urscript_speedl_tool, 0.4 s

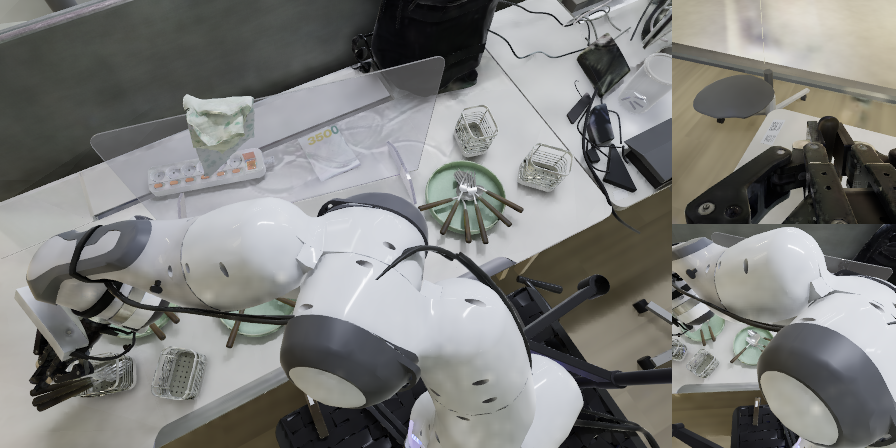R -506 777 32, -63 41 -67, -72 2 69, 15. Camera 1039, 0 92 38, 100 0 0

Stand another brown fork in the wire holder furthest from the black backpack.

speedl(in_tool([-0.045, 0.000, 0.013, 0.01, 0.00, 0.00]), a=5)
rq_move(255)
